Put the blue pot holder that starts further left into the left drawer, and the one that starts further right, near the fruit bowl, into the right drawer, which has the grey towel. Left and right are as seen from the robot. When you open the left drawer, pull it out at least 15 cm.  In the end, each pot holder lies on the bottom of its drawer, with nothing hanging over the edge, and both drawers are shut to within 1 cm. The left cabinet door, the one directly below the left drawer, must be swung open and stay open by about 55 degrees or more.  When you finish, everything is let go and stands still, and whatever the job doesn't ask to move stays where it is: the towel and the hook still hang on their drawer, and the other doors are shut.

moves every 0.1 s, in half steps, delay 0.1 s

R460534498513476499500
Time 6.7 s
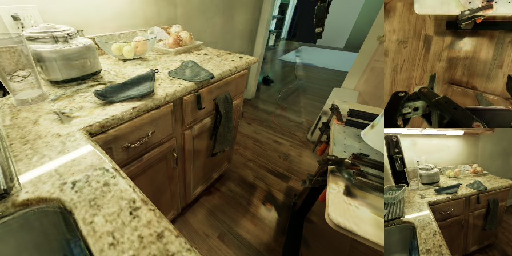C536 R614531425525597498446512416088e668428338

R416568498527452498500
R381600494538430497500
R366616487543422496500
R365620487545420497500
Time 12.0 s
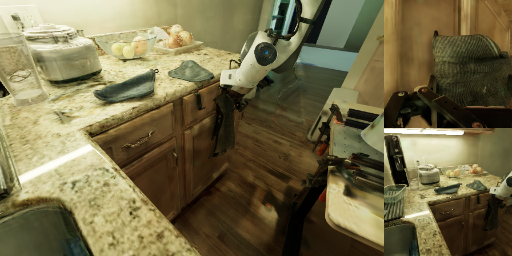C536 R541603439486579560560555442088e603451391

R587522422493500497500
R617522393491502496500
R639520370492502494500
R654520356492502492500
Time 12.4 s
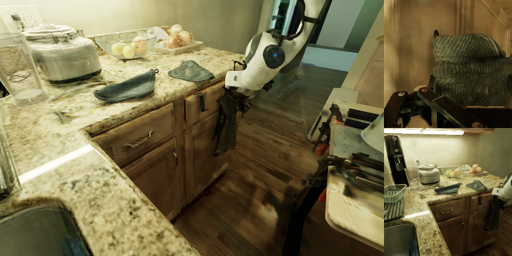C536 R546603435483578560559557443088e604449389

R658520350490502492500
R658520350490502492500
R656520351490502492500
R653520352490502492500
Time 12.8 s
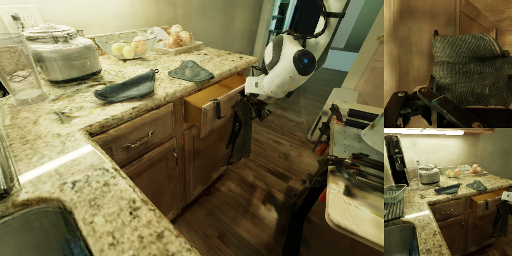C536 R561603420483578560559557443088e608444384

R652518354490502492500
R635516370490502492500
R616514388490502492500
R598512407490500492500
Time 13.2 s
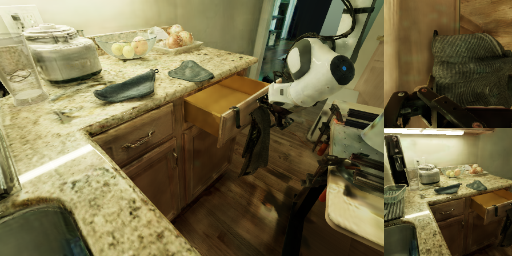C536 R576603406483578560558557442088e610440378

R583508420492500492500
R566508436492502492500
R551510450492502492500
R542490457492502492500
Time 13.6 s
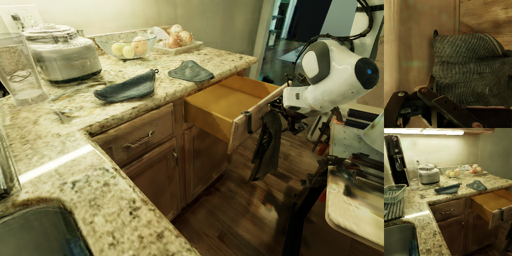C536 R583603399483579560559556442088e611438375

R536472461494502493500
R534452460494502493500
R533434462494500493500
R529440471
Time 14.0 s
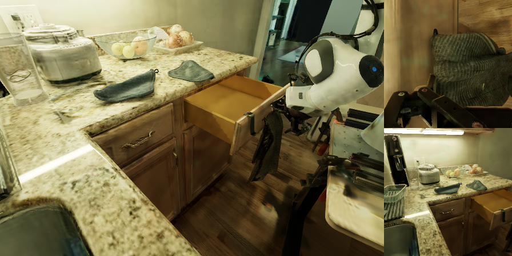C536 R584602396485580558559554440088e613436373

R525448482
R521462491
R518472494
R516478494
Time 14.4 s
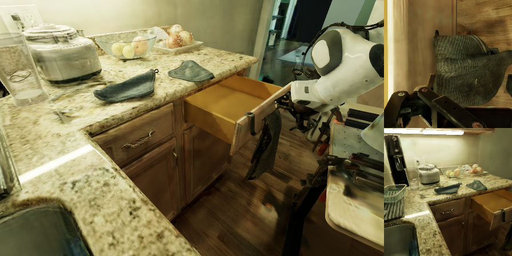C536 R586597394486581557559553440088e618432367

R514480493
R510480496
R504482500
R501488503
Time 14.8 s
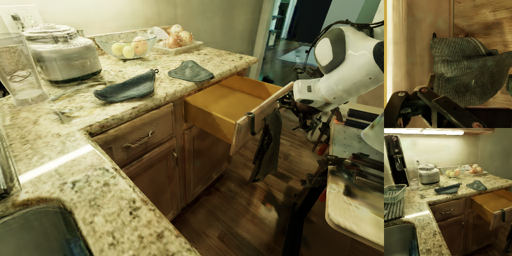C536 R588596393487581557560552440088e620431365

R499494502
hold
hold
R498506499
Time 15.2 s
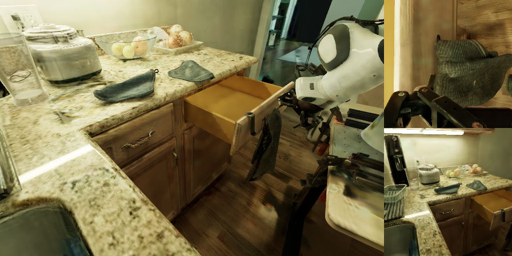C536 R588594393486581558560553441088e622430363

R498506499
R498506499
R498506499
R498506499
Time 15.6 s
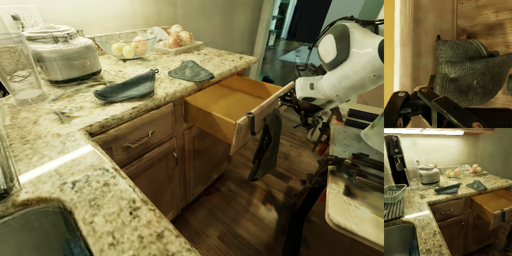C536 R588594393486581558560553440088e622430363

R498506499
R498506499
R498504499
R497504501
R497502501
R497502501
hold
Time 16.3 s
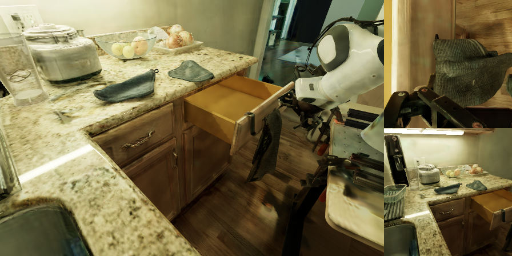C536 R588595393486581557561552440088e622430364

hold
hold
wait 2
R494458504498506499500
R486420507493512495500
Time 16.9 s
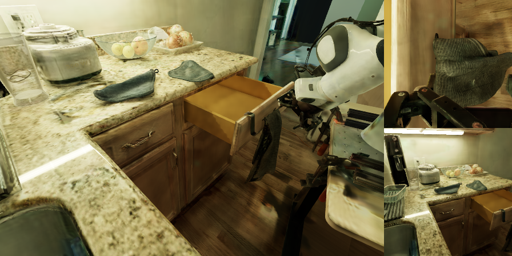C536 R588595393487581557560552440088e623430363

R468384515489522495500
R452356527487530501500
R433350550481548509500
R422352563477562514500e618486426
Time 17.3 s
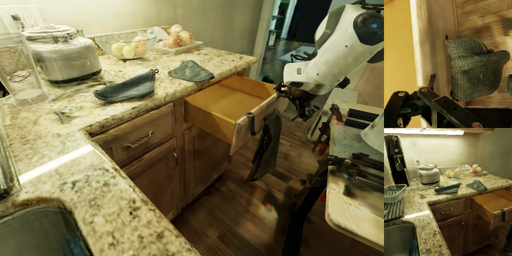C536 R583584394499585553553545428088e633427355

R412360571472576516500e577492465
R396364573468586519500
R387370578467594517500
R383380577466594514500
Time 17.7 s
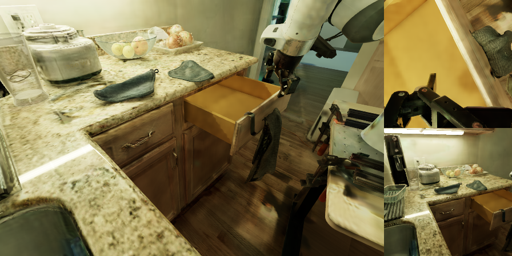C536 R571565403508591541519538410088e644425348

R381400576469590513500
R380424573471586512500
R375446576476586511500
R372458578482590512500
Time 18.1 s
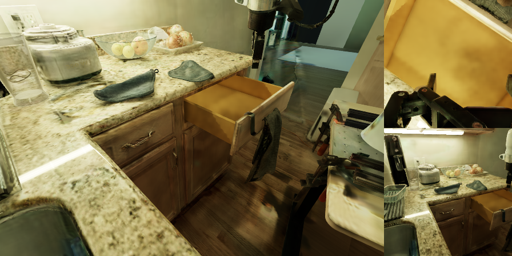C536 R553547413511597521473523407088e639426354

R365468584486590512500
R361474587491590511500
R356480589495592511500
R354482590497592512500
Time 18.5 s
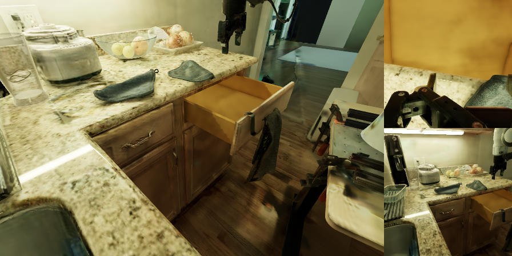C536 R533541424508599511434513426088e626429364

R354484590497592512500
R353484592497592512500
R353482592497590512500
R351482592499590513500
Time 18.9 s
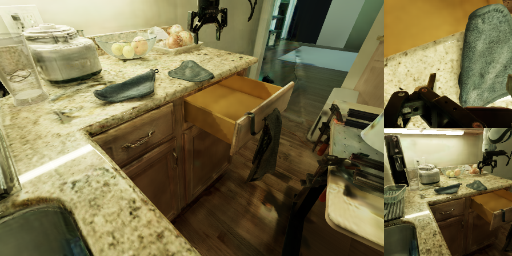C536 R512537436502600508408504462088e612437374

R392490567500566506500
R434498544497540501500
R471504523497520497500
R494502515498512495500
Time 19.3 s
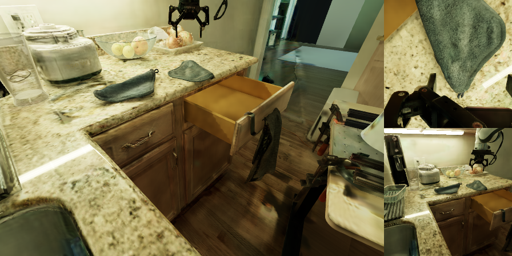C536 R496535444497600507400498491088e601447380

R504498510500508496500
R508498508500506496500
R507500505500504496500
R505502504
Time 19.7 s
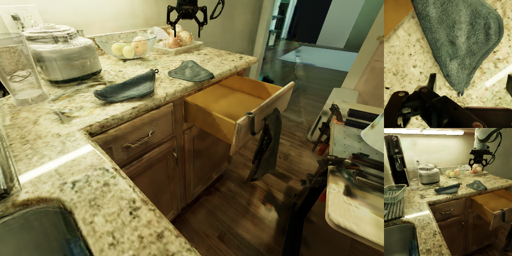C536 R496535445499600507400499494088e599449381

R501504503
hold
hold
hold
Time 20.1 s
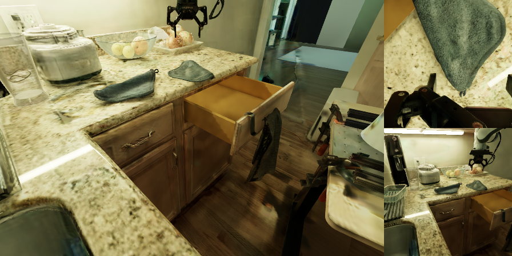C536 R496536446500600507400500495088e599449382

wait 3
R499528523
R497558549500496500500
R492586570500492500500
R485602587499490502500
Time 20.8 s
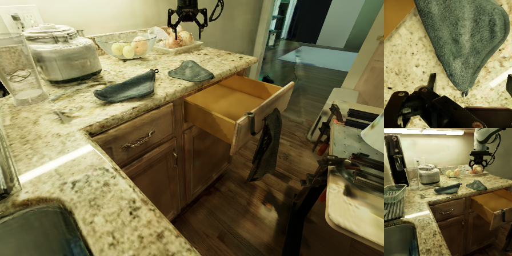C536 R497539448501600507400502496088e598451383

R480604589500488504500
R476596583501488507500
R477578560501490507500
R478560536501492507500
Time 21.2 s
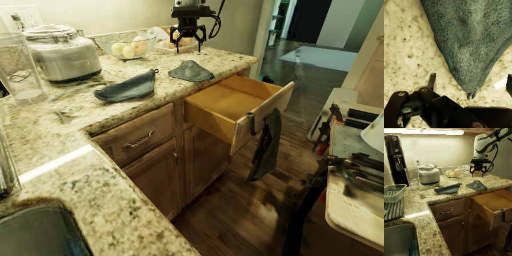C536 R497554458503600506400503493088e593460389

R481548520501494507500
R482542512501494507500
R485542509502494505500
R485544509502494505500
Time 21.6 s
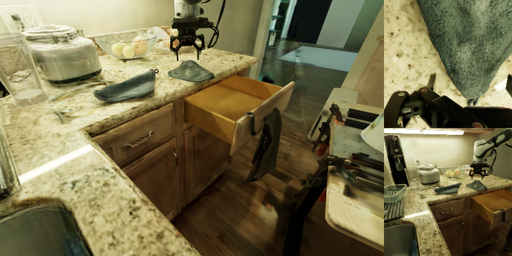C536 R496562461502600506400503492088e591465392

R488532508502494505500
R488520508502494505500
R488508508502494505460
R488502508503494508460
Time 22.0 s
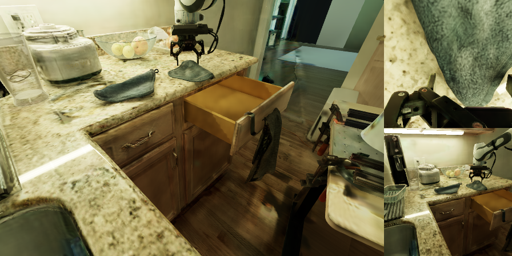C536 R496567461503600505400503492086e590467392

R488500508503494508460
R491502507502494505460
R494504504500496504460
R497512501501496503460
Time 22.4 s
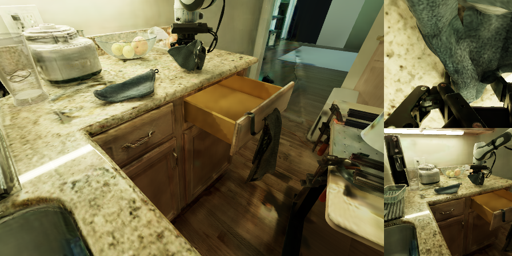C536 R494565462500600507400501491050e590467392

R503522497499498502460
R508534492498498499465
R509548489497498497477
R512554488495498496487
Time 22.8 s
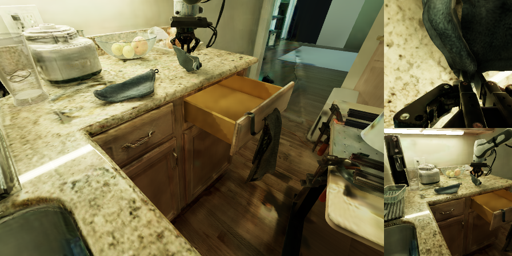C536 R493560463498600509400499491012e591466392

R512556488495498496490
R512554488495498496490
R512554488495498496490
R512554488
R512554488
R512554488
R512554488
R512554488
R512554488
R512554488
R512554488
R512554488
R512554488
R512554488
R512554488
R512554488
R512554488
R512554488
R512554488
R512554488
R500500500500500500490
hold
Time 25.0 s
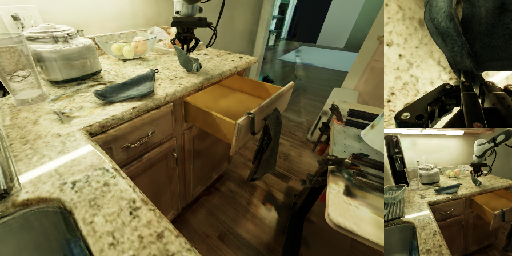C536 R493560463498600509400499490010e591466392

hold
R503504499
R503504499
R503504499
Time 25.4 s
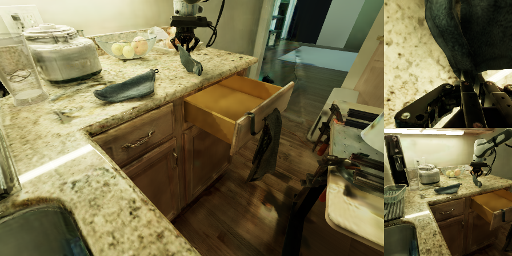C536 R492559464498600509400499490010e591466392

R503504499
R503504499
R503504499
R503504499
R503504499
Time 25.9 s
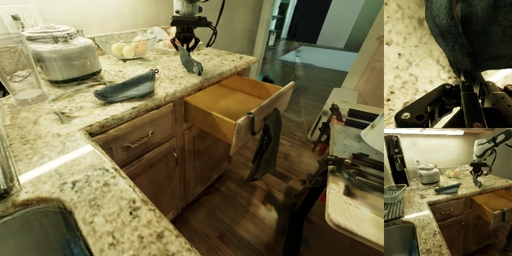C536 R492559464498600509401498490010e591466392

R503504499
R503504499
R518484484
R534464466
R552454448500484500490
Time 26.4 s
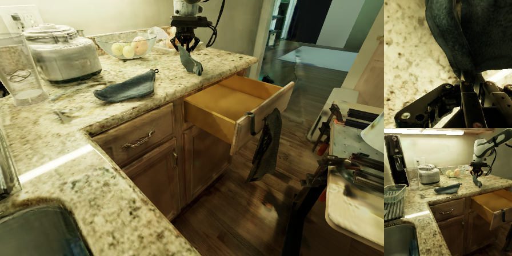C536 R493559463498600509401499490010e592465392

R568444431500468500490
R585448416502434501490
R598456411502408501490
R609464407503388503490
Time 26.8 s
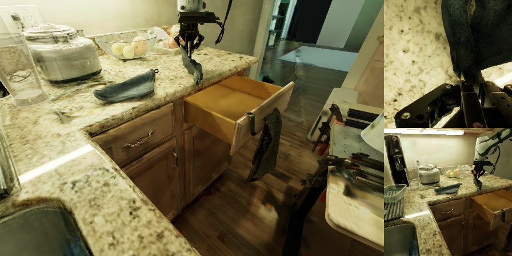C536 R498555455497600507404499471010e597456389

R615470407503380503490
R617472408505376504490
R617472408505374504490
R615472407504374506490
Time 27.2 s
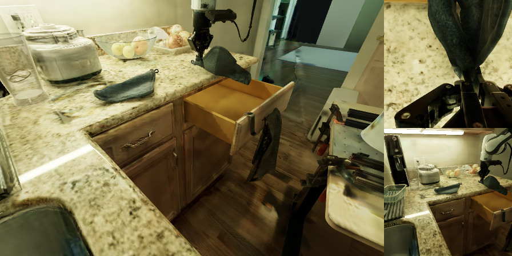C536 R508554445494600504431499428010e607445385

R610472407504374506490
R609472411503374508490
R606472412505374509490
R605472416505374509490
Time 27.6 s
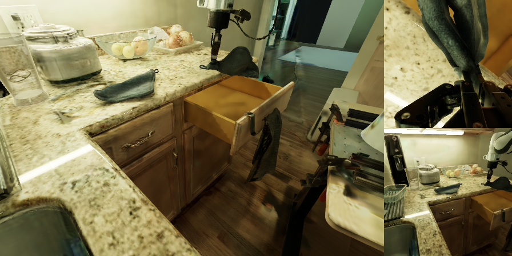C536 R522554429493600497497497400010e619435377

R604472418505376509490
R600472421506376511490
R600470421504376510490
R576472447505414509490
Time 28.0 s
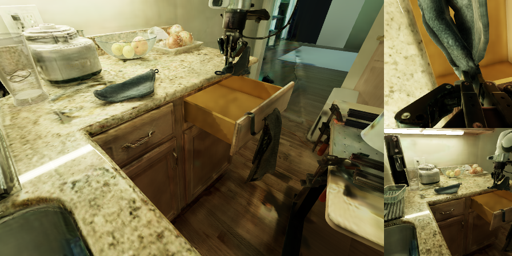C536 R535553416495599491559496419010e626430368

R552472470505450509490
R531472489504478506490
R516476498503490508490
R511478500501496507490
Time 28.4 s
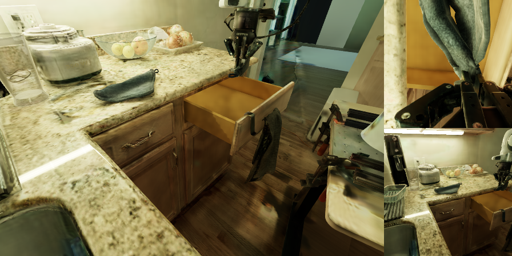C536 R542552411496600491579497439010e631427361

R508478501501500507490
R507480503502502505490
R507484505
R505490504
